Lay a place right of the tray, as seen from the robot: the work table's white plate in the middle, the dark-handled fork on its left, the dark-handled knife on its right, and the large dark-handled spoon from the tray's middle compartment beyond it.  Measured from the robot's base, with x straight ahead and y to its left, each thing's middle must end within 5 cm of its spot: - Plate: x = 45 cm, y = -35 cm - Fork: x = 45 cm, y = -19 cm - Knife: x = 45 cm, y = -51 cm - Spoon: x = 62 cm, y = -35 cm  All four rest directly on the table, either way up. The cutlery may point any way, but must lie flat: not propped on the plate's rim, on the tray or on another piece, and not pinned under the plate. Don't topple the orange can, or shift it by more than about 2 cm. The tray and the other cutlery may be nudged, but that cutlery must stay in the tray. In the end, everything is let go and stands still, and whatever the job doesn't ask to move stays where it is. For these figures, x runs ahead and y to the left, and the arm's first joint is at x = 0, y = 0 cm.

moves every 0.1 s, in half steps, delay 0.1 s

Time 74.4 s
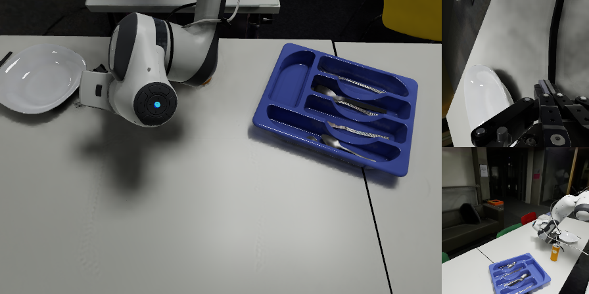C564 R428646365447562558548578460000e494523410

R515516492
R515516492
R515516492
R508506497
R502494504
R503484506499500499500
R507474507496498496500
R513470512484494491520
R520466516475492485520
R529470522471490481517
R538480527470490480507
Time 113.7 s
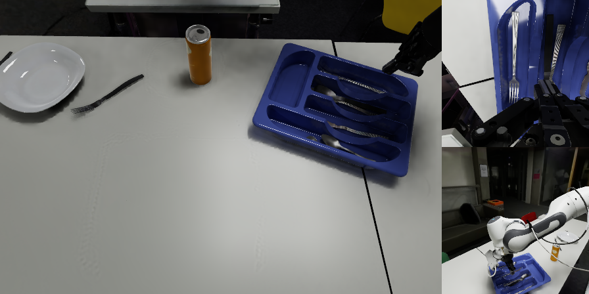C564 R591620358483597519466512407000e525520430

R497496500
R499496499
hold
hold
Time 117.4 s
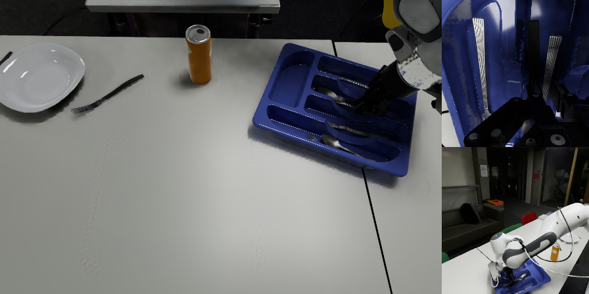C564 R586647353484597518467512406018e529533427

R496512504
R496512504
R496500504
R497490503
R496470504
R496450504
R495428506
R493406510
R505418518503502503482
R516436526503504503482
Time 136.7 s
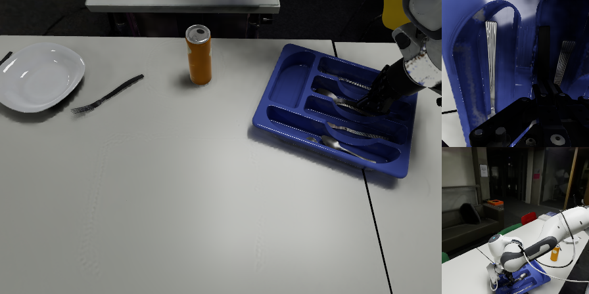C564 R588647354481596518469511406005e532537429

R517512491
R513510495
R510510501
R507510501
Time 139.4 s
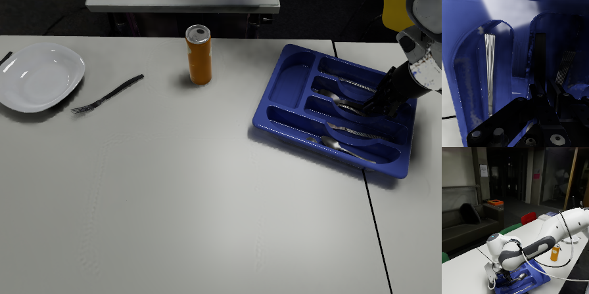C564 R592645352484597517470512405011e532539428

R489428523
R484450523
R482466525
R481470523
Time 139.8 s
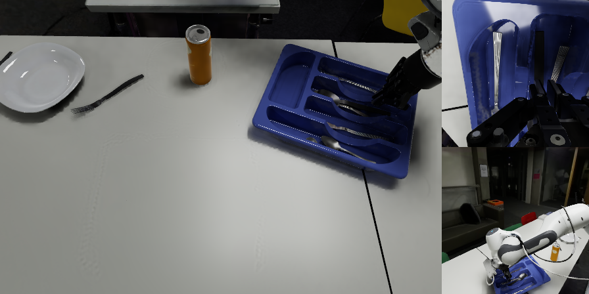C564 R593639352485597517470512406011e531535429

R482470522
R482468519
R484466518
R485468516
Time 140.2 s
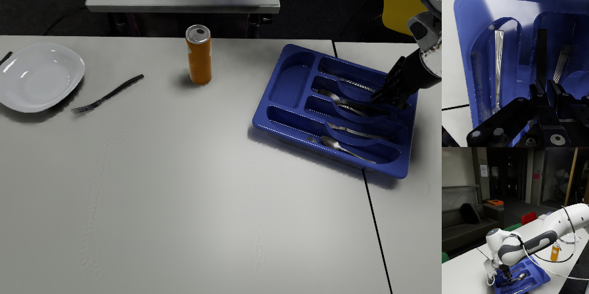C564 R592638353485597518470513406011e531534429

R485476513
R486488509
R489500503
R492506500
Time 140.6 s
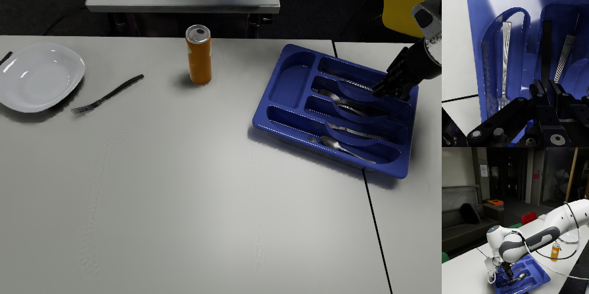C564 R591634355484597519469513406011e531530431

R497508497
R501506496
R505502494
R505502494
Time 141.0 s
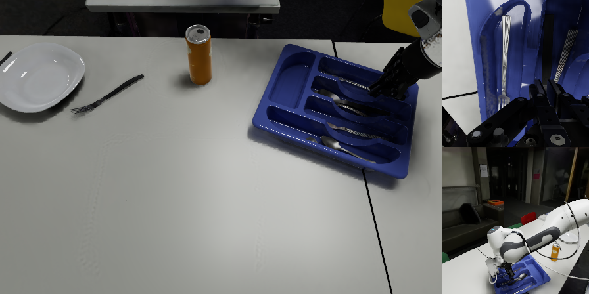C564 R590635355483597519469513406011e531530431

R505502494
R505502494
R505502494
R507502493
R505502494
R505502494
R503504494
R501506496
R501506496
R500506497
R500504497
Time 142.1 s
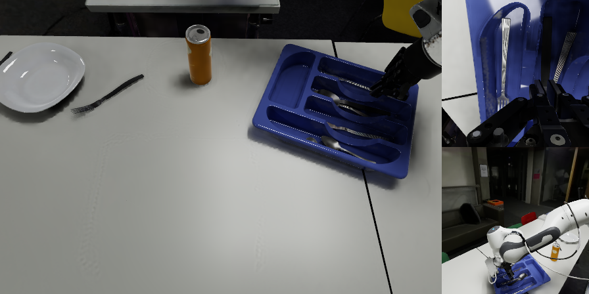C564 R590635355483597519470513406011e531530431

hold
hold
hold
hold
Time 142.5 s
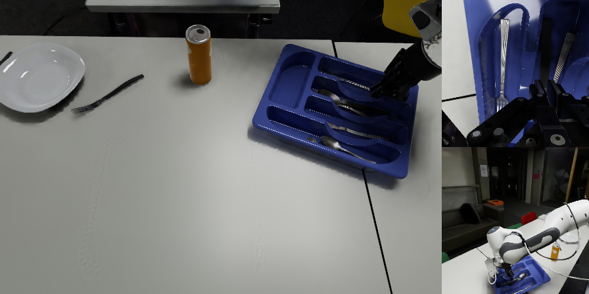C564 R590635354483597518470512406011e531530431

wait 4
R487512502496498502500
R475526504493496502500
R470544505493496502500
R472554509494496503500
R479548511
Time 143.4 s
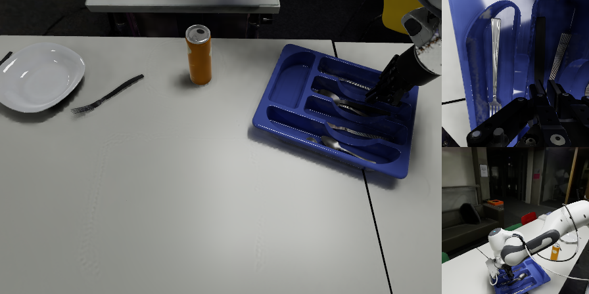C564 R588639353483597515470510405011e531531431

R488544507
R493528507
R495514506
R497504506
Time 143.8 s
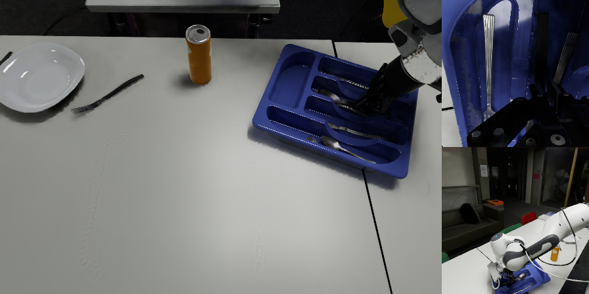C564 R587646353482597515471509405011e532532431

R497498506
R497498506
R497498506
R496498504
R496498504
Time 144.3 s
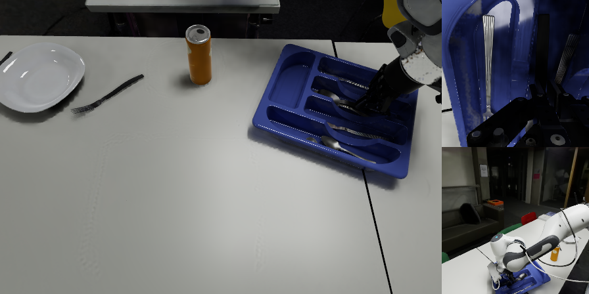C564 R587646353482597514471508405011e532533431

R496496504
R496496504
R497494503
R499494504
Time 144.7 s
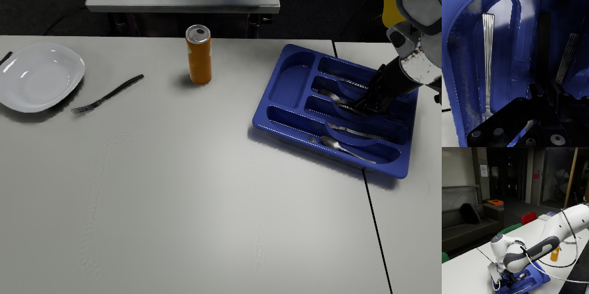C564 R587647354481597514472508404011e532532431

R500494503
R500496503
hold
hold
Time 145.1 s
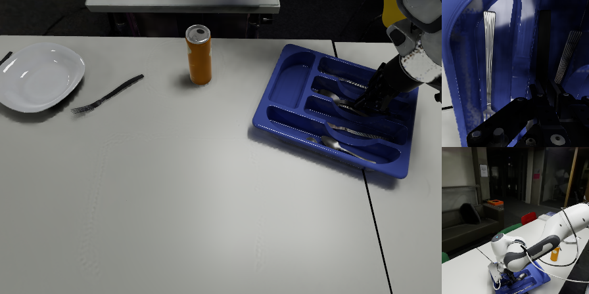C564 R586646354481597514472508404011e532531431

hold
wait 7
R503502500501500499506
R503502500501500499506
hold
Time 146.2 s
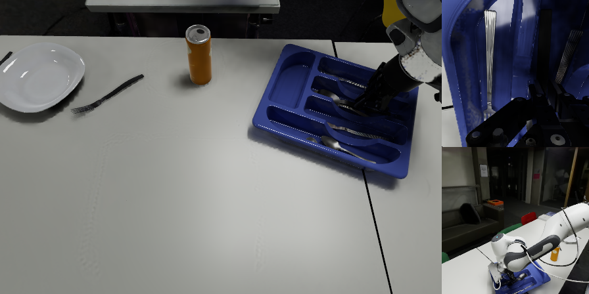C564 R586646354481597514472508404015e532531432

hold
R503506500
R503512500
R503516500
R503522500
R501526499
R501528499
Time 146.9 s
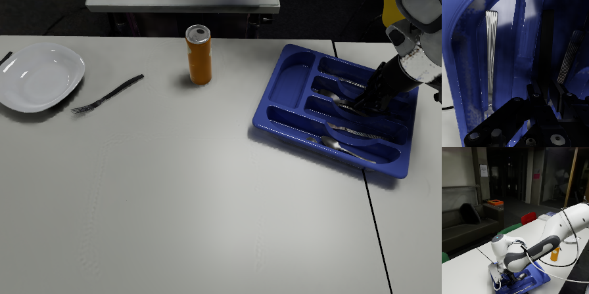C564 R586647355481597514472508404017e532531432

R501522499
R500520494
R500520494
R500518494
R500520494
R500520494
R500518494
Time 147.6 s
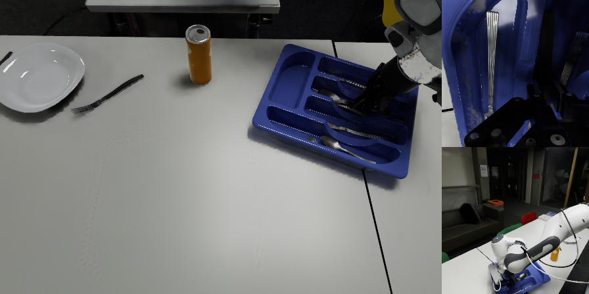C564 R586647355481597514472509404017e532532431

R500518494
R500518494
R500518494
R500514494
R500510494
R500508494
R500504494
R500504494
R500504494
R500504494
R500504494
R500504494
R500504494
R500504494
R500504494
R500504494
R500504494
R500502494
R500498494
R500498494
R500496494
R500496494
R500496494
R500496494
R500496494
R500496494
R500496494
R500496494
R500496494
R500500494
R500506494
R500510494
R498514493
R500516492
R498516490
R498516490
R497518489
R497518489
R497518489
R498518490
R498518490
R498518490
R498518490
R498518490
R498518490
R498518490499498501505
R498518490499498501505
R498518490499498501505
